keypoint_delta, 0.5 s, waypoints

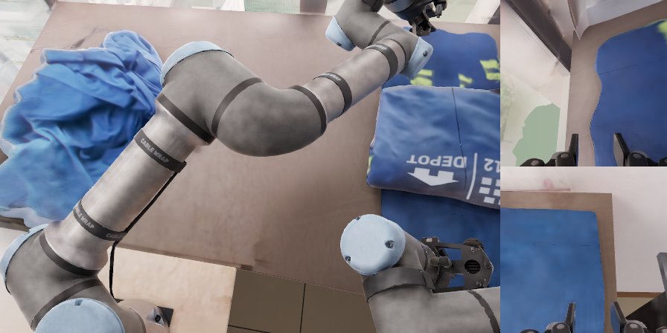R 301 693 73, 61 79 -9, -14 0 -99, 36. L 411 701 726, 68 70 21, -14 40 -91, 36. Camera 757, -8 90 43, 100 8 0

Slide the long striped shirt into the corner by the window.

R500465501505501534495501467 L490466487496513470505486530
